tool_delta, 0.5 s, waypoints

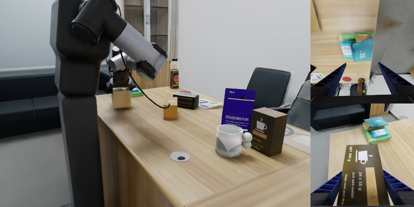R -204 341 1342, -18 68 71, 97 0 25, 98. L -194 291 1626, 13 99 6, -48 1 88, 103. Camera 427, 0 29 96, 100 0 0

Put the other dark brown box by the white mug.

R526500481500501501478 L500500500500500500501
